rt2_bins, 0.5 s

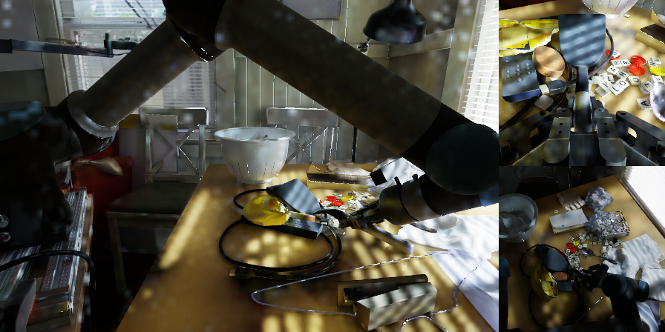R 625 -189 27, -16 81 -56, 96 27 11, 17. Camera 165 -668 322, 40 88 -27, 91 -41 0

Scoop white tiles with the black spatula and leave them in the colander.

0 128 126 144 126 128 127 254
